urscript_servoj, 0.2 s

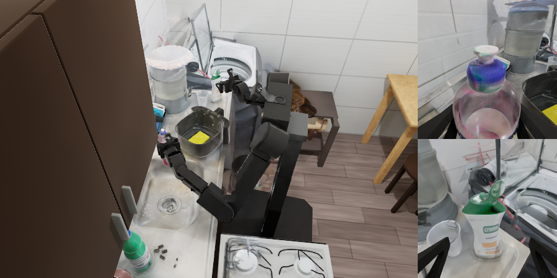R joints 8 36 5 -129 4 -60 64, 439 -433 325, 72 -62 -30, -65 -76 0, 99. L joints 26 -31 -17 96 51 -29 -31, 619 140 352, 63 -76 -12, -77 -64 0, 61. Torso joints 12. Base. Camera 153 1114 1470, 16 -67 -73, -97 -24 0
servoj([0.1419, 0.6344, 0.0915, -2.2598, 0.0714, -1.0530, 1.1096]) # right
rq_move(2) # right
servoj([0.4538, -0.5425, -0.2908, 1.6704, 0.8822, -0.5117, -0.5459]) # left
rq_move(100) # left
set_torso([0.012])
set_base([0.000, 0.000, 0.0000])

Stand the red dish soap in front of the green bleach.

servoj([0.3881, -0.5895, -0.2352, 1.7211, 0.8937, -0.4774, -0.5432]) # left
rq_move(204) # left
set_base([0.000, 0.000, 0.0003])
